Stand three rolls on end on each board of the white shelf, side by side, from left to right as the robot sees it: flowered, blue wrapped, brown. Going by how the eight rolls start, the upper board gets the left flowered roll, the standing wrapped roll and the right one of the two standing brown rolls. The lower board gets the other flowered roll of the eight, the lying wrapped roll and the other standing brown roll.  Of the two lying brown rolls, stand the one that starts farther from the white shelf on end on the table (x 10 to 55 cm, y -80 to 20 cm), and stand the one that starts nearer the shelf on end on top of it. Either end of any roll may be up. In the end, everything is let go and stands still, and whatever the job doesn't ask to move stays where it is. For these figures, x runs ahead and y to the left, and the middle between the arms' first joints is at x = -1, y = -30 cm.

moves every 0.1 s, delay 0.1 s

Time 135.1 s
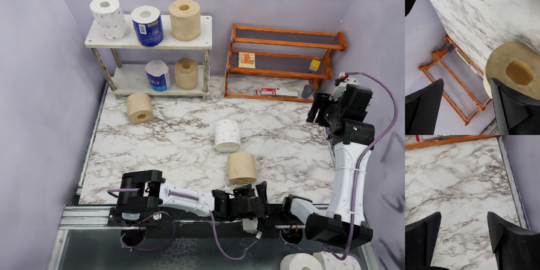C561 R601662364518559579597503476064 L548708312571557541435575509064

L488504509500492474500
L494503511500493482500
L496509513499494490500
L500505510500495493500
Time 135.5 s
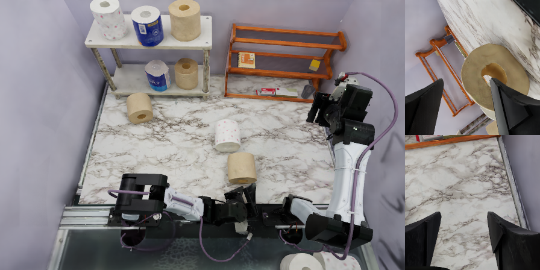C561 R601662364518559579597503476064 L542715312576547544445583507064

L501502509500495494500
L501498507500496493500
L503496506500496493500
L502496506500496493500
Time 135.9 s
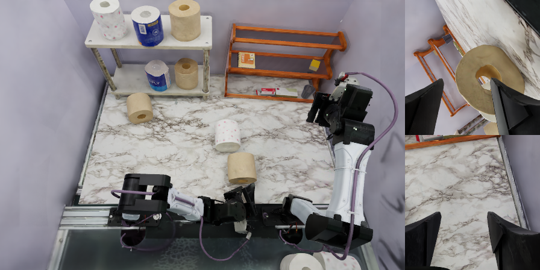C561 R601662364518559579597503476064 L542717313576547545445583507064

L502496506500496494500
L502497505500496495500
L501496504499497496500
L501496503499498497500
